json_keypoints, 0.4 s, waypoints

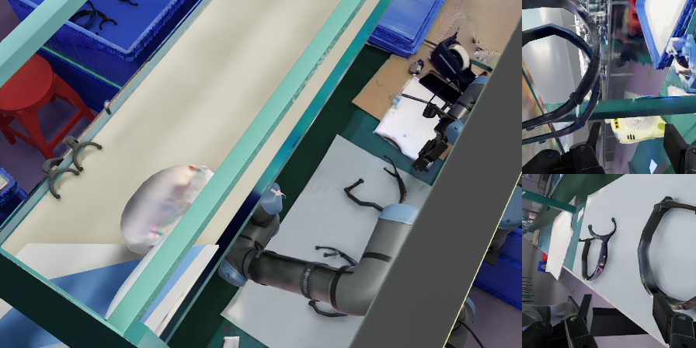R 257 -274 151, 19 89 -42, 22 -45 -86, 54. L 764 318 360, 79 59 -16, -15 -7 -99, 55. Camera 294 561 1555, 23 -36 -90, -85 -53 0
{"right": {"points": [235.0, -380.2, 200.9, 249.3, -256.7, 182.6, 265.6, -290.5, 118.4]}, "left": {"points": [669.0, 247.5, 379.4, 758.5, 315.6, 323.3, 769.7, 320.7, 396.8]}}

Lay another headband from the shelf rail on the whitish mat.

{"right": {"points": [234.8, -380.0, 201.0, 249.1, -256.5, 182.6, 265.5, -290.3, 118.5]}, "left": {"points": [697.0, 214.6, 380.5, 792.7, 286.9, 343.3, 792.9, 286.9, 417.5]}}
